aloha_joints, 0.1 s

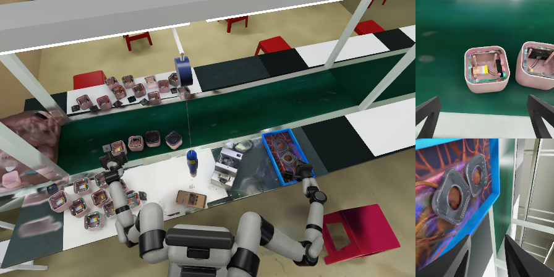R joints 16 63 21 -90 -33 -28 -11, 498 -490 152, 90 14 -42, 41 8 91, 35. L joints 9 26 36 -108 24 49 -8, 465 541 125, 76 32 -57, 39 -92 0, 88. Camera -82 -20 1304, 51 3 -86, 8 -100 2
[0.166, 0.452, 0.636, -1.882, 0.419, 0.862, -0.139, 0.98, 0.272, 1.106, 0.364, -1.566, -0.580, -0.496, -0.189, 0.39]

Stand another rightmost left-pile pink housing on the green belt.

done
